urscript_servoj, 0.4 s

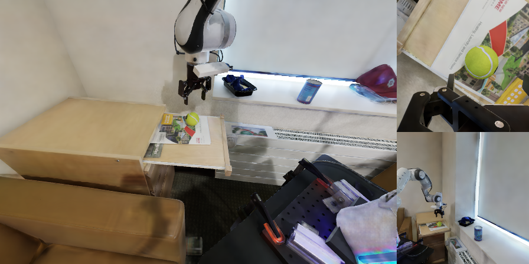R joints 0 35 3 -108 -2 143 1, 629 34 89, -1 0 -100, -2 100 0, 89. Camera 138 358 408, 62 -45 -64, -54 -84 6
servoj([0.0052, 0.6137, 0.0513, -1.8921, -0.0381, 2.5003, 0.0232])
rq_move(2)

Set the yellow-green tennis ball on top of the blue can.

servoj([0.0098, 0.6795, 0.0437, -1.8448, -0.0380, 2.5299, 0.0391])
